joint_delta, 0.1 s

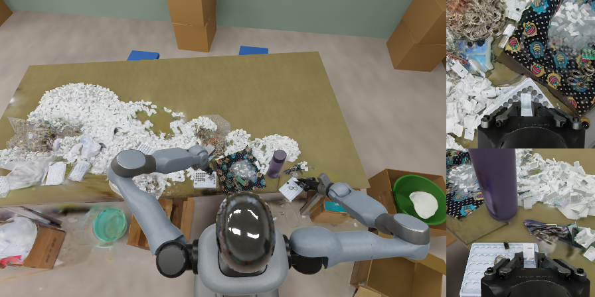R joints -11 3 -62 96 63 -1 -17, 425 -383 33, 53 41 -74, 61 -79 0, 18. L joints 134 58 -75 -96 -119 41 -15, 484 125 71, 12 -11 -99, -67 -74 0, 17. Camera -86 41 1325, 50 0 -86, -4 -100 -2

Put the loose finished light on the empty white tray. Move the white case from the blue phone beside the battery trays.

R499501500502497502499493 L474506542479601484596494
